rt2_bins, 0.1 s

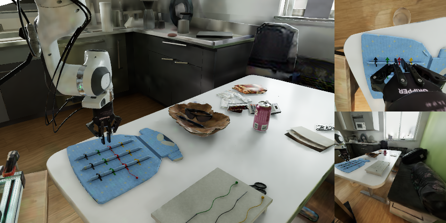R 355 364 40, -2 0 -100, 97 23 -2, 20. Camera 277 -510 572, 32 84 -44, 93 -36 0

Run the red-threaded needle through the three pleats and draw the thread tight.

0 128 128 126 128 128 128 196
